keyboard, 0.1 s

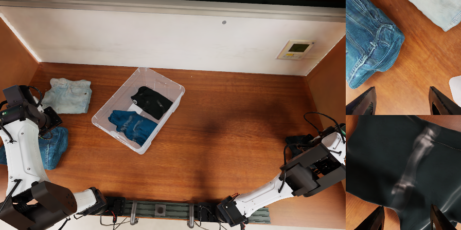R 614 830 241, 17 98 12, 57 1 -82, 41. L -452 663 290, -27 91 30, 74 0 68, 50. Camera 893, 2 89 45, 100 -2 0

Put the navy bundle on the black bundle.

R> d2 f4 w1 L> x1
